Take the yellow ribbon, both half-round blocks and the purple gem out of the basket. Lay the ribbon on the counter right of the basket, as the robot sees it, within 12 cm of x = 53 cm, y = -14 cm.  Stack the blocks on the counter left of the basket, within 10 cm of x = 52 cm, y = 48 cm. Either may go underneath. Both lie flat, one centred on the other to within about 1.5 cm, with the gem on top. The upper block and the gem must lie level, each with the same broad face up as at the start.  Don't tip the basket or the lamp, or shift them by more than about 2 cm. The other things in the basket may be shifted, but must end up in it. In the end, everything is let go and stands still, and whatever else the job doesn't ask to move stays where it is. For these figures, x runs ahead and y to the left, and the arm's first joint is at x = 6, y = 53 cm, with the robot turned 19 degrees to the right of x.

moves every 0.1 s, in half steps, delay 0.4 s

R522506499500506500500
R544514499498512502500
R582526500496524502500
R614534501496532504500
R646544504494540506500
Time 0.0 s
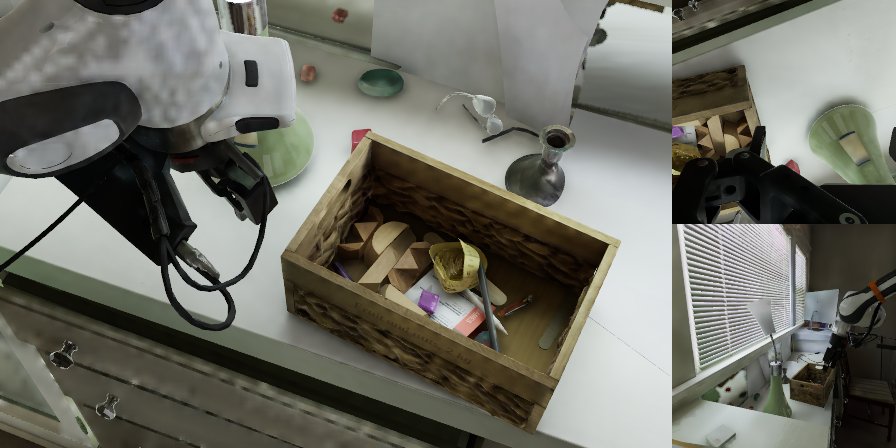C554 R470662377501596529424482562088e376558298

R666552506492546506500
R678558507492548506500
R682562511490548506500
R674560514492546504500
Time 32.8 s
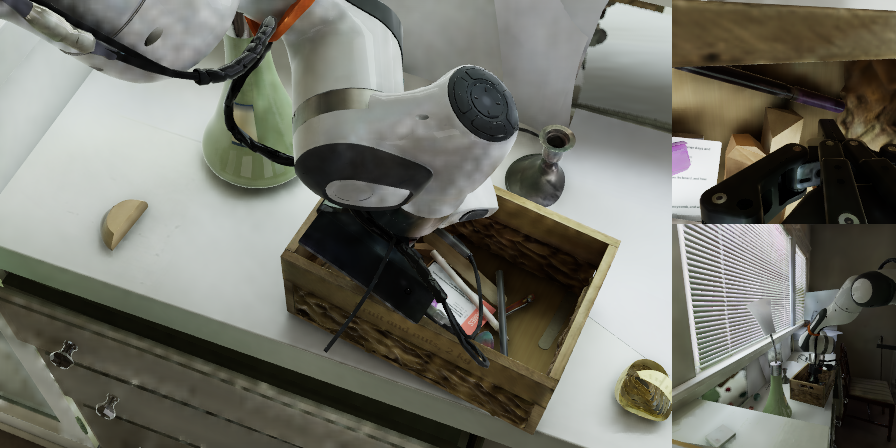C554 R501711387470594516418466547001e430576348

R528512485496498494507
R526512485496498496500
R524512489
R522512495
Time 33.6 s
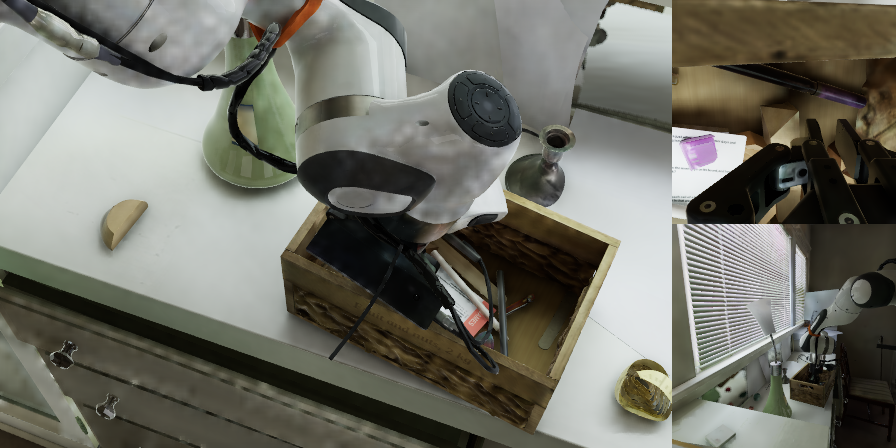C554 R505711386474595517418469548019e431576348

R514512512494498500500
R512512514494498500500
R510512512494498502500
R510512512494500502500
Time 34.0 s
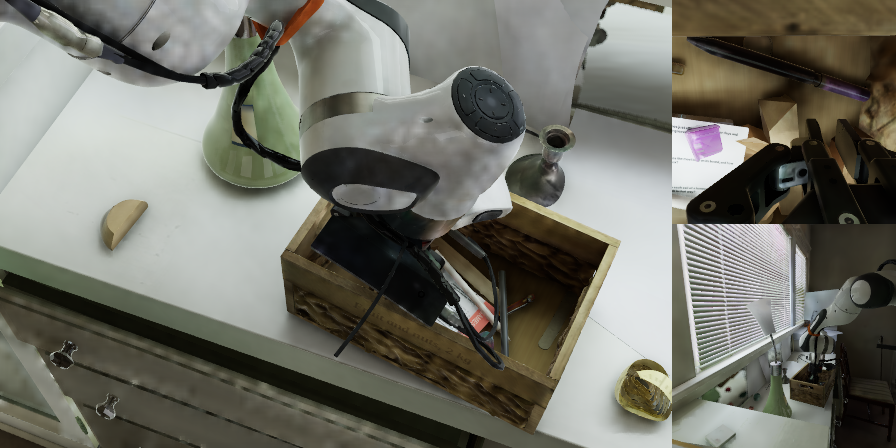C554 R507711387475595517417470547019e431577349

R508512508494500502500
R508512504494500502500
R506512502494502502500
R506510502494502502500
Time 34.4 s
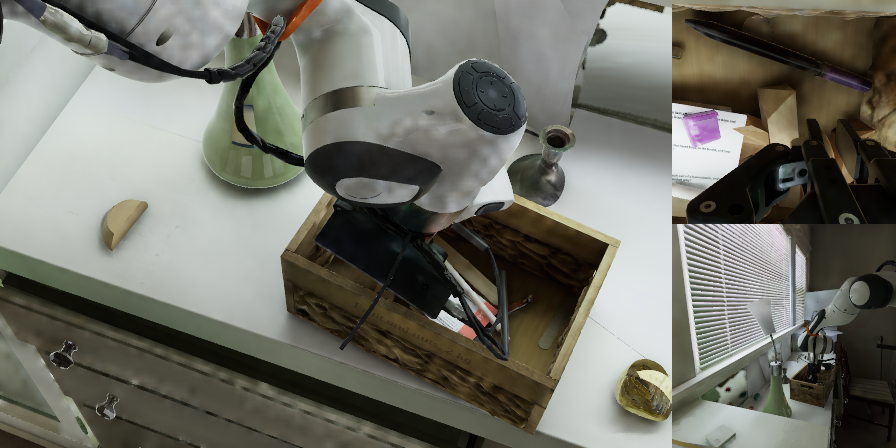C554 R508711388475596517416471546019e432577349

R506510502494502502500
R506510502494502502500
R504510500494502502500
R502508498494500502500
R502504494
R502500494
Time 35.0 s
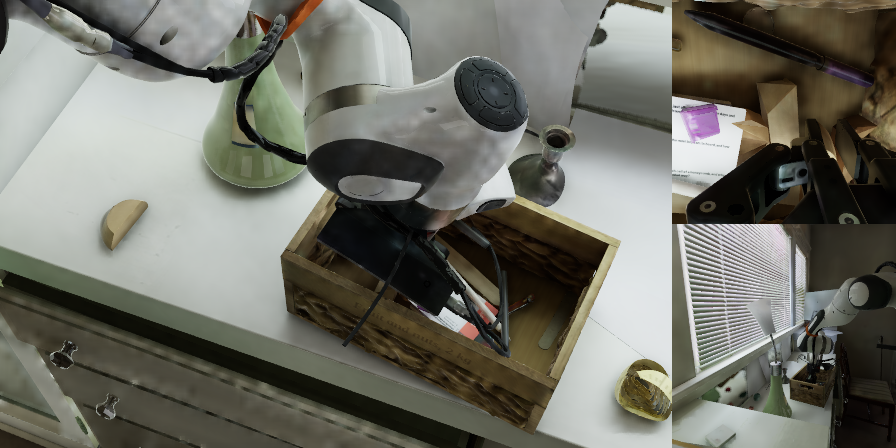C554 R508712389475596516417471547019e432578350

R502496494
R500496494
R500498496
hold
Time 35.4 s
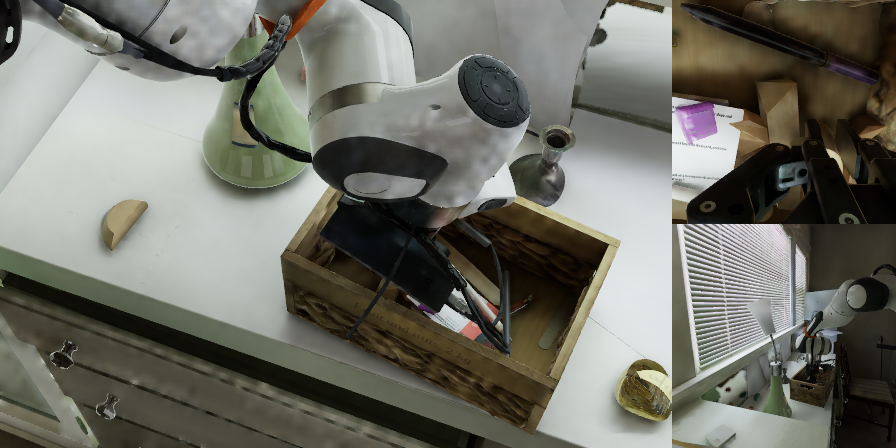C554 R508713390475596514417471547019e433579351

hold
hold
hold
hold
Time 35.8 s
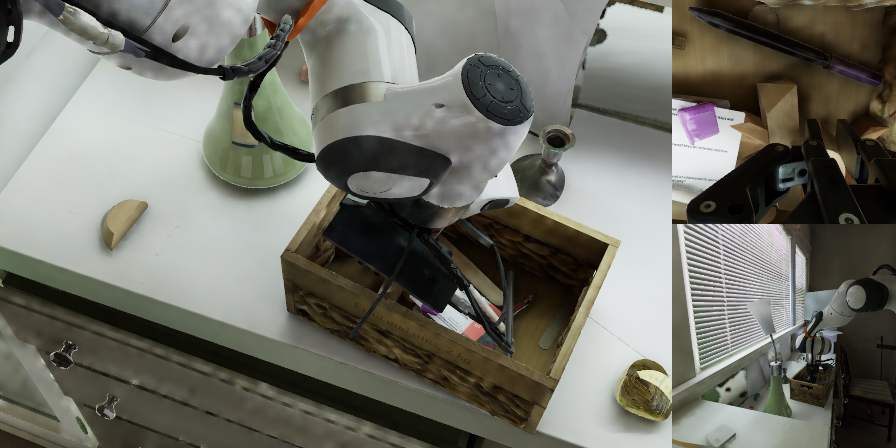C554 R509713389475596514417471547019e433579351

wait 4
R496500502500500500508
R496500502502500500508
R496502504502500500515
R498504506502500500509
R500504510502500500507
R502504514
R507504520
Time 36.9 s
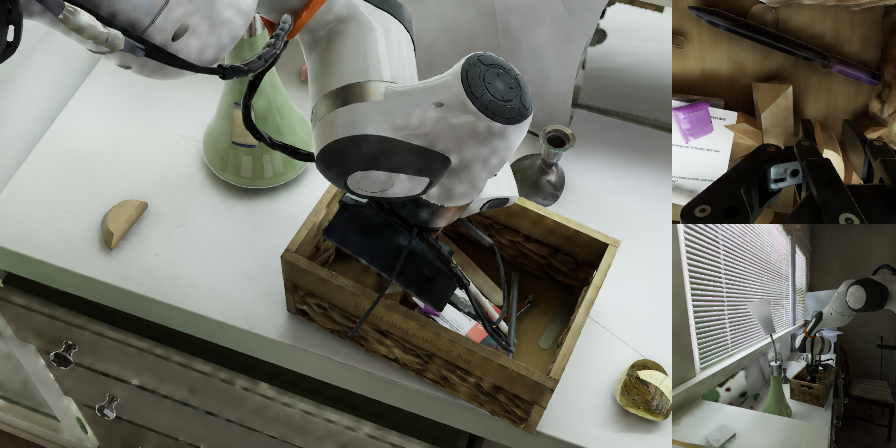C554 R509713389475596514417471547028e433579351

R509504526
R513504532
R513506532
R511508528
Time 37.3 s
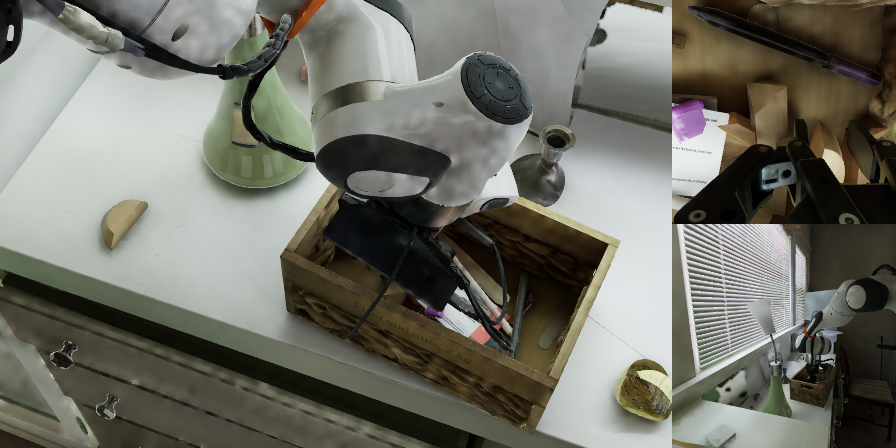C554 R509713389475596514417471547036e433579351

R511508528
R511508528
R509508524
R509508522500514502500
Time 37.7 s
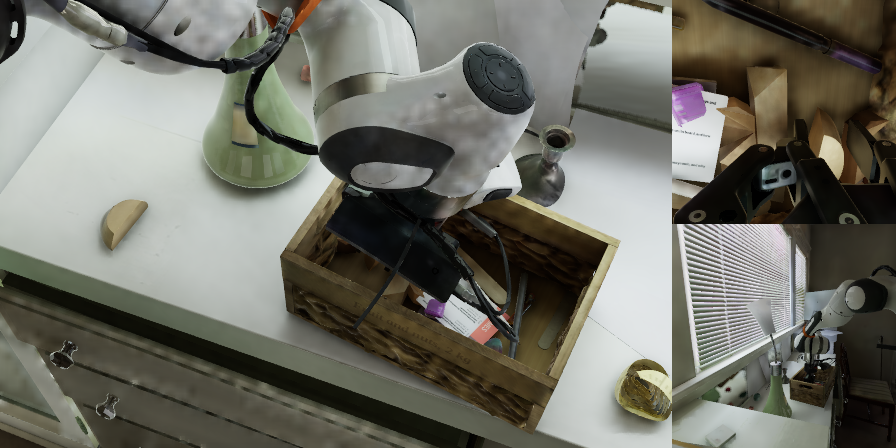C554 R510712392475596514416472547036e433580352

R509508520500524502500
R509508520502532502500
R511508520504538500500
R511508522504536500500
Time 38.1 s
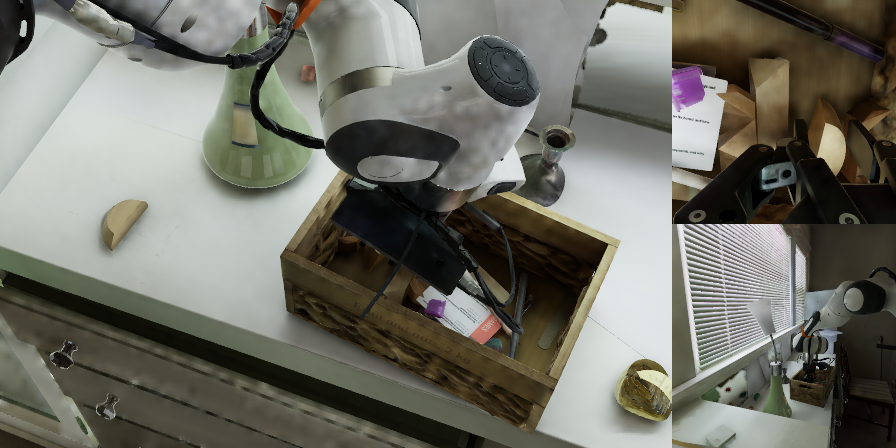C554 R511712393475596513417472548036e434581353

R510510518504530498500
R508512514504522498500
R506512512504514496500
R506512510504510496500
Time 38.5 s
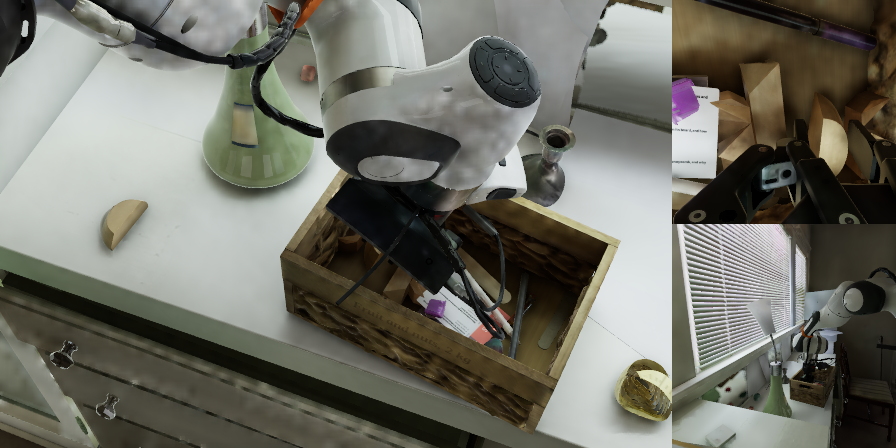C554 R512712395476596516425471560036e434581353

R506510508504508496500
R506510508504506496465
R504508506504504498465
R502506504502502498467
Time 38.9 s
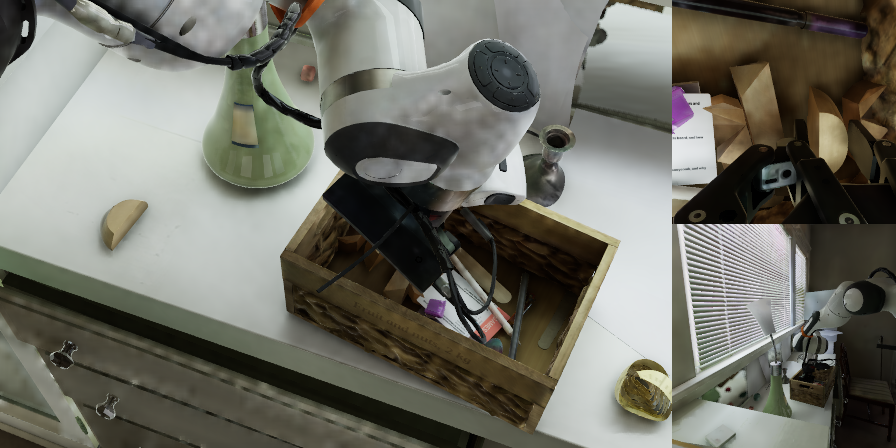C554 R512712395477596517429471564036e434581353

R502504502502500498473
R500504500502500498473
R500504500500500500473
R500504498
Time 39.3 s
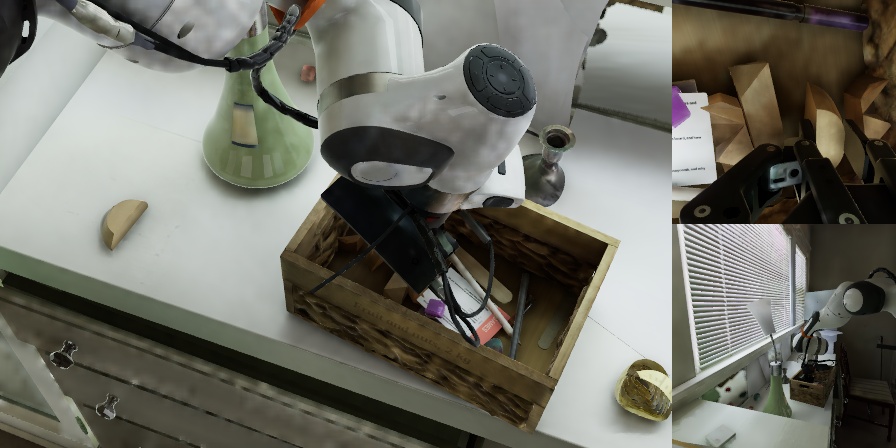C554 R513713396478596519431471566027e434581353

R498504498
R498504498
R498504498
R498504498
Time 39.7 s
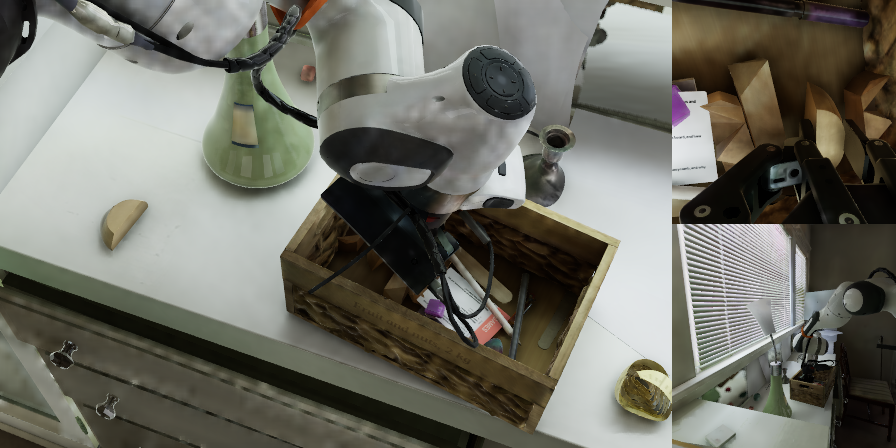C554 R513713396479596520431471567027e433581353

R498504498
R498504498
R498504498
R498504498
R498504498
R498504498
R498504498
R498504498
R498504498
R498504498
R498504498
R498504498
R500486496
R502468496
R504434490
R506402486500498500490
R501356478500494500490
R493320472502492502490
R471304473502492504490
R449302471500490504490
R403346480498490504490
R364390491498488502490
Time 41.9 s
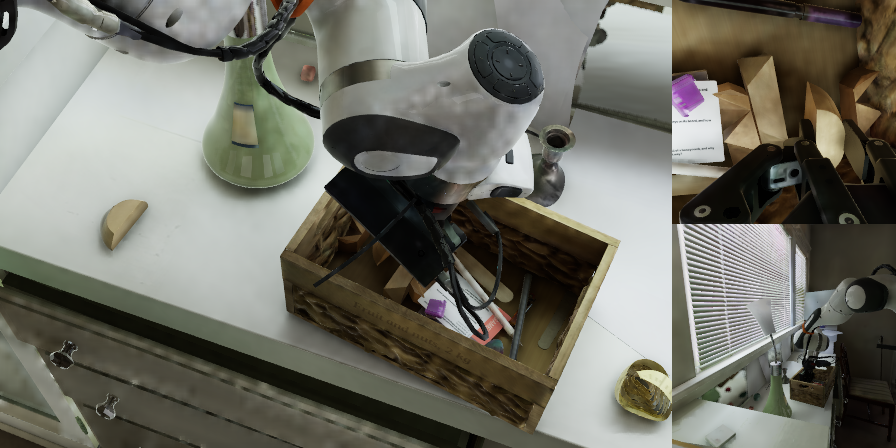C554 R515699394479596520429471564027e429575349

R334442500496488502490
R320474507496488502490
R322494509498490500490
R328502510498492498490
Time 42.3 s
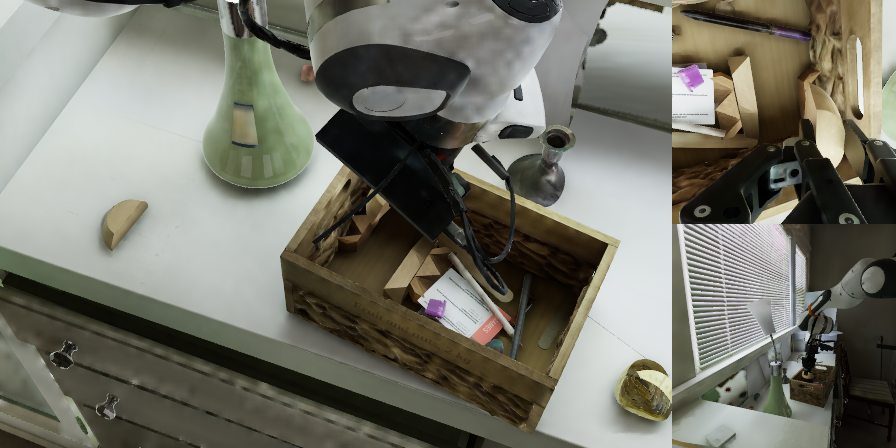C554 R504681394477595519425470558027e418566342

R334506510498492496490
R338508512498492494490
R344512516500492494490
R348516520500492494490
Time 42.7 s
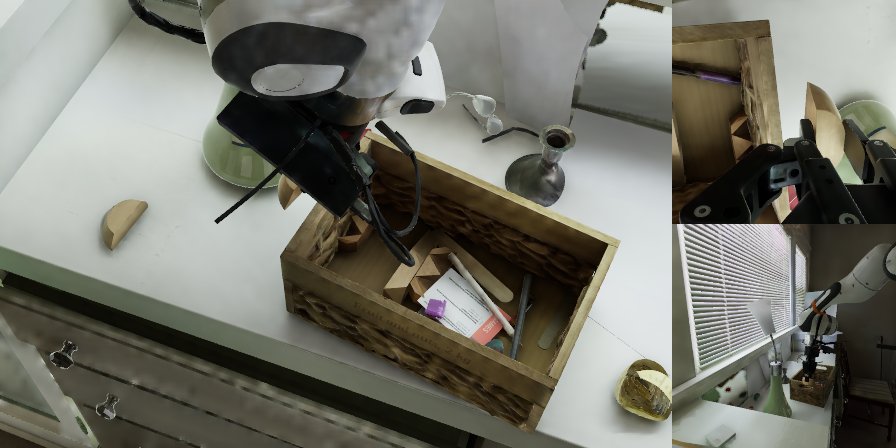C554 R482683397473595517422468553027e408560337

R361518522500494494490
R373518525502496494490
R395512525504498496490
R413506524
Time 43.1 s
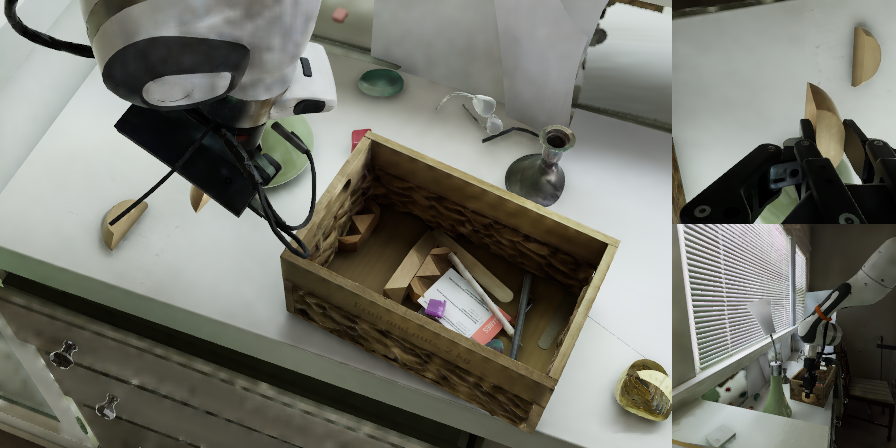C554 R458690400472595514418469548027e400557333

R440494520504502498490
R458488517
R478478515504504498490
R490474512504506498490
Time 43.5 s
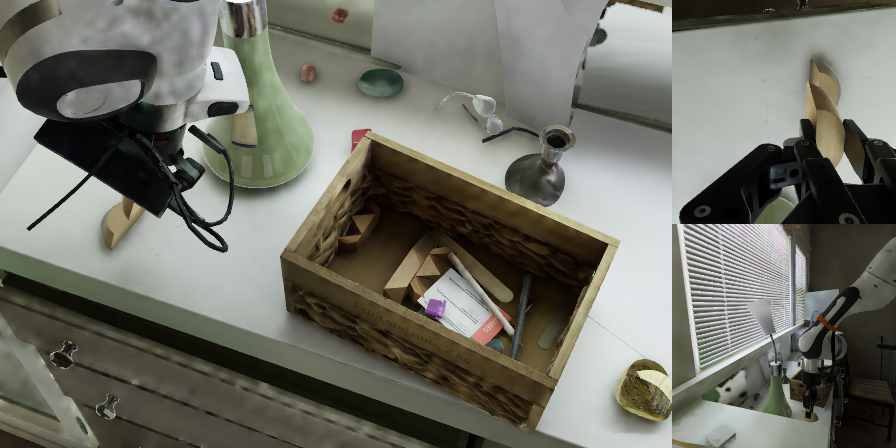C554 R438698404473596511415471544027e395556332

R498470512504506498490
R500468512506506500490
R498468512504506500490
R498470512504506500490
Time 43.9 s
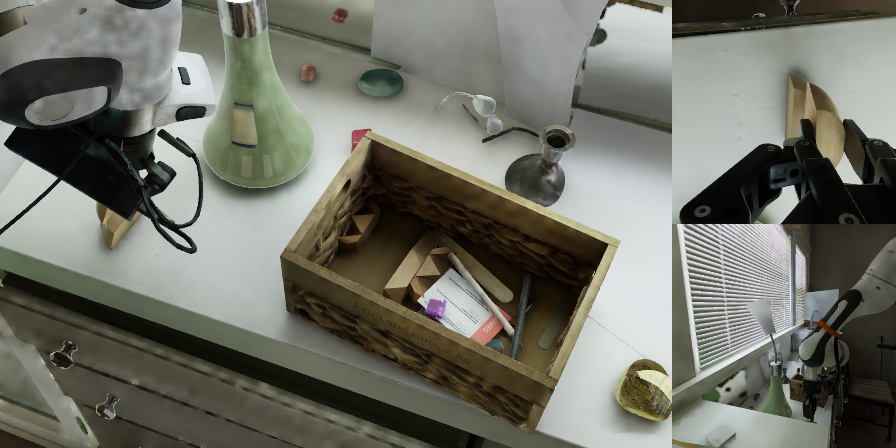C554 R434699404473596511414471543027e394556332

R498472510
R496480504
R496490498
R496496494
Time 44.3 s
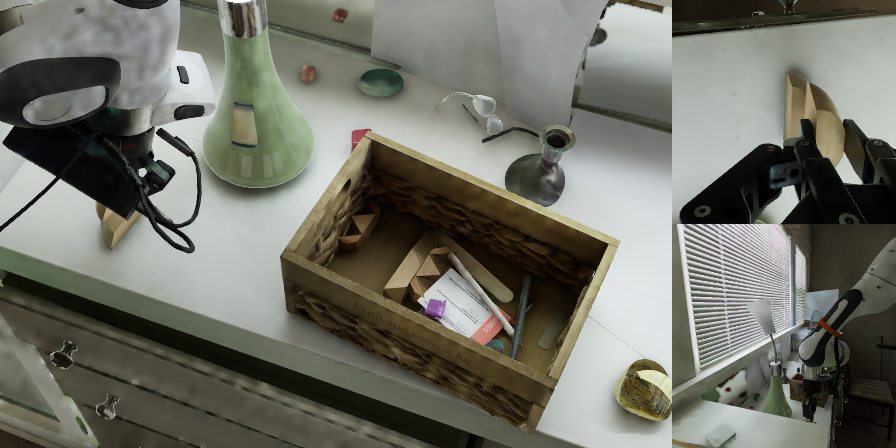C554 R434698405474596512415471544027e394556331

R498502494
hold
hold
hold
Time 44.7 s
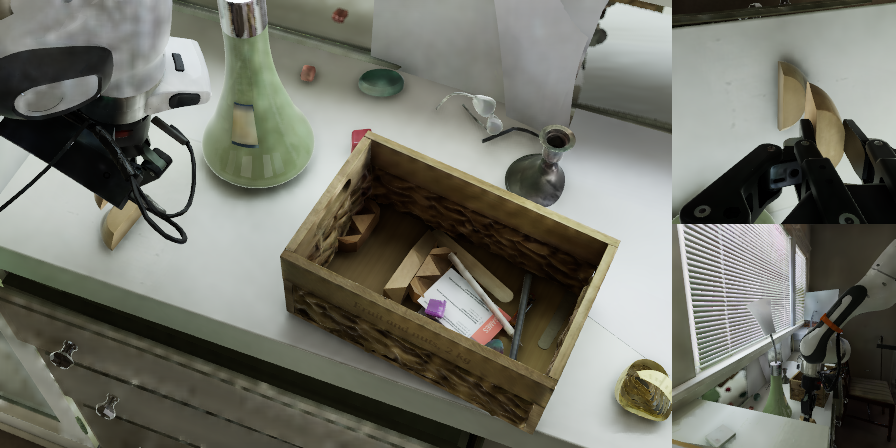C554 R434695406475596514415471545027e392556329

hold
R502502504
R502502504
R502502502
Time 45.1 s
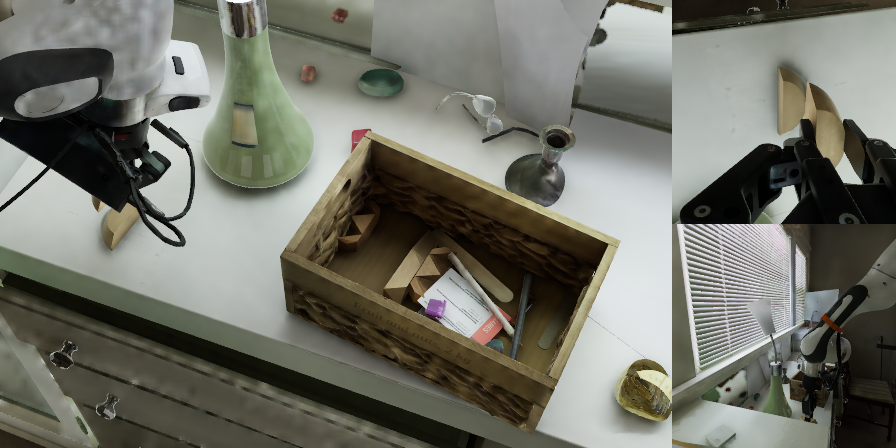C554 R434695405474596513416471545027e392556329

R504502502
R504502502
R504522502
R504538502
R506548504
R510544506
R512540508502498494490
R512536510504498494490
R510528510504498494490
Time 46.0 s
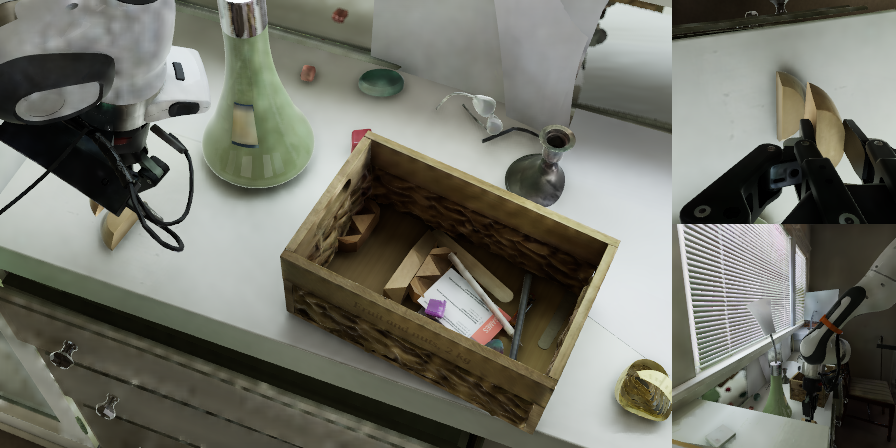C554 R433698405472595513417470546027e393556331

R508524510504498494490
R508520508504496494490
R508518508504496494490
R508518508504496494490
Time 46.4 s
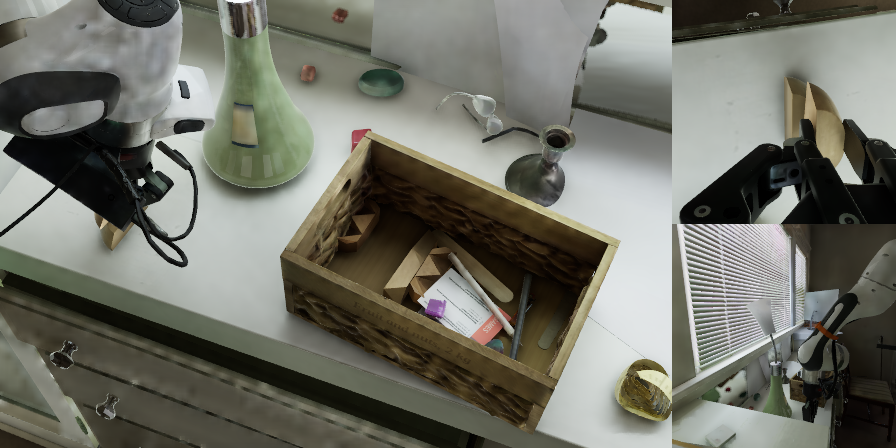C554 R433704405472595512417470547027e396557335

R508516508504498494490
R508514508504498494490
R508514508502498494490
R508512508502496494490
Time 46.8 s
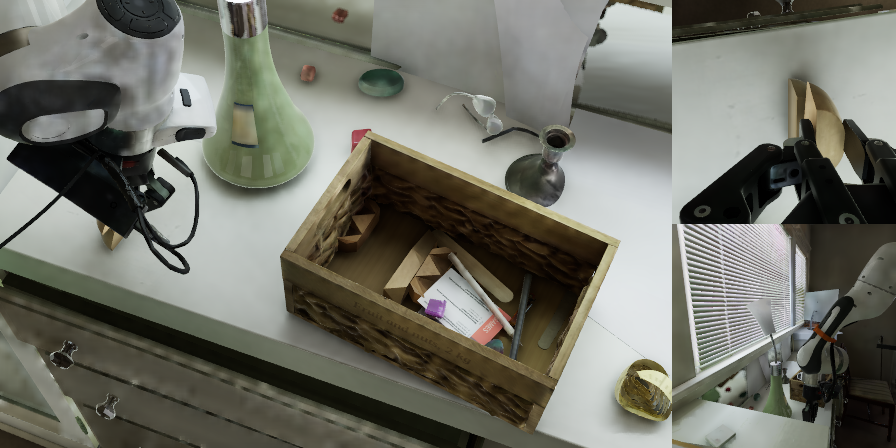C554 R433706405472595513417470546027e397558337

R508512508502496494490
R508510508504496494490
R508508508504498494490
R508506508504498494490
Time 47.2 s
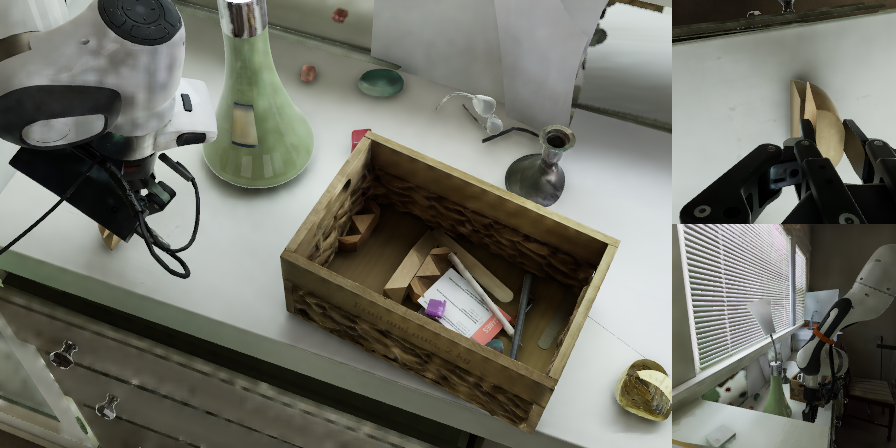C554 R433707405472595513417470547027e398558338

R508506508502498494490
R508506508502496494490
R506506506
R504504502
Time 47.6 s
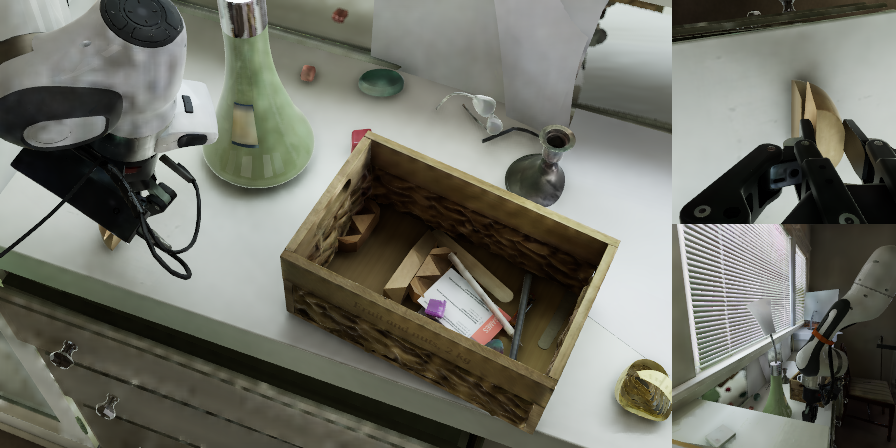C554 R434708405472595513417470546027e398558339

R504502500
hold
R504502498500500500519
R502502498500502500519
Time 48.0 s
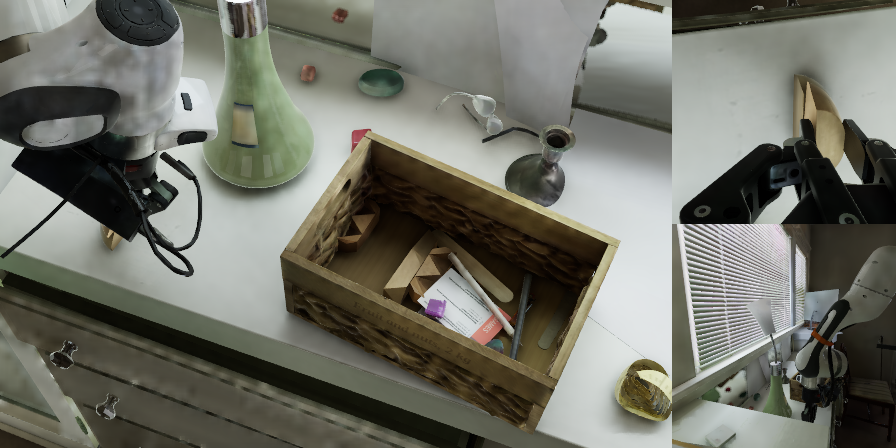C554 R434708406474596513415471545027e398558339

R502502498500502500519
R500500498500500500513
hold
R498496500
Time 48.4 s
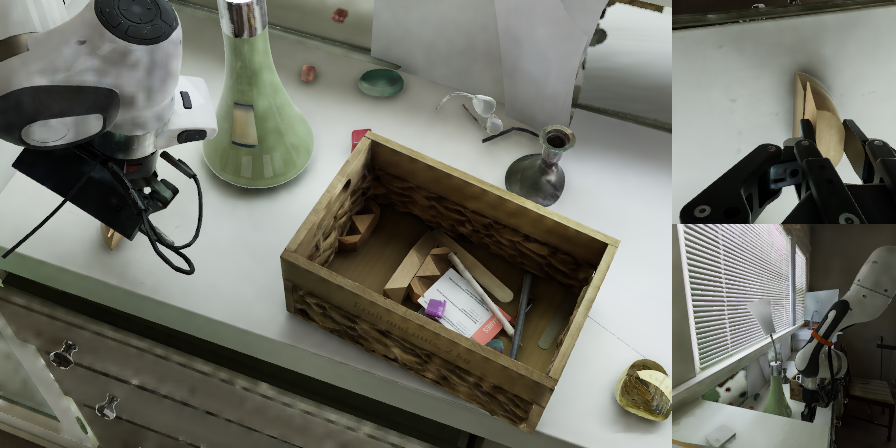C554 R434708406474596513415471545038e398558340

R498496500
R500496500
R500496500
R500496500
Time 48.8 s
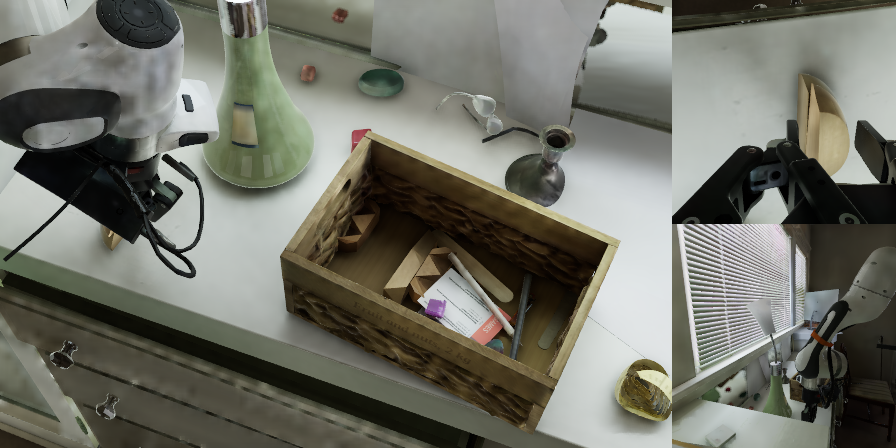C554 R435708406475596514415471545047e398558340

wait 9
R496500498
R496500498
R496500498
R496500498
R496500498
R496500498
R498486496
R502472496
R510446494
R518426490
R553410477496500494500
R587402466496500490500
R617398459494500486493
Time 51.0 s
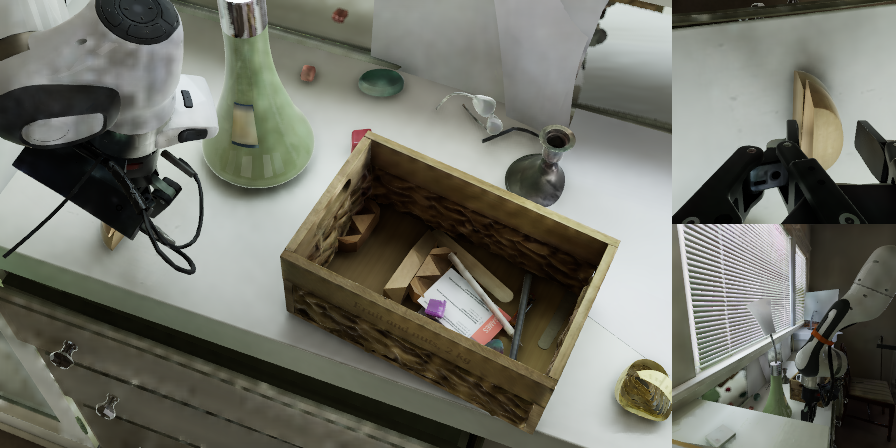C554 R434706406474595514415470544047e397558337

R629400455492500486493
R639414454490500486491
R645430454488500486500
R655456452488500486500
